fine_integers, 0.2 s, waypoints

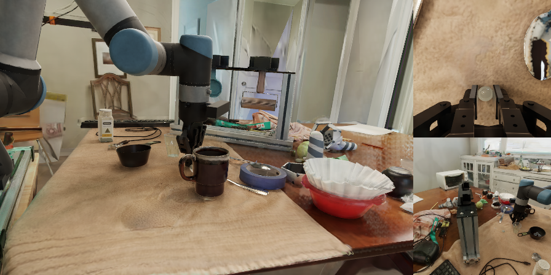R 472 -76 25, 3 9 -100, -77 -64 -8, 16. Camera 195 -672 245, 46 86 -24, 89 -46 5
47235,-7636,2537,-27625,12922,72,1629

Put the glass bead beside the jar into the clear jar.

47149,-7384,5669,-27743,12981,67,631
